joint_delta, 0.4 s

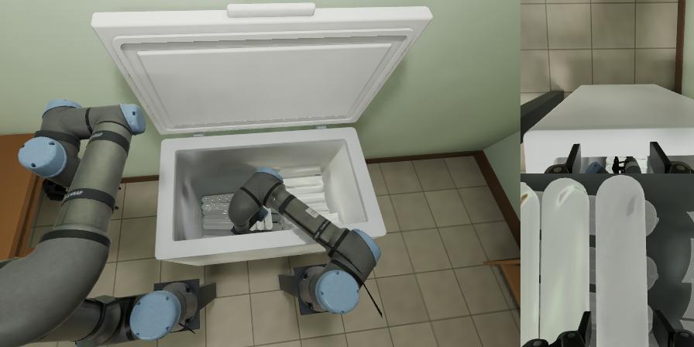R joints -48 -193 -77 -4 84 -137, 470 -55 107, 1 -13 -99, 1 99 -13, 57. L joints 93 -79 95 74 90 92, 351 409 910, 0 0 -100, 100 0 0, 64. Camera 78 1 1688, 38 -9 -92, -11 -99 5

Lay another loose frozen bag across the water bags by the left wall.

R503524471504499502499 L500500500500500500499
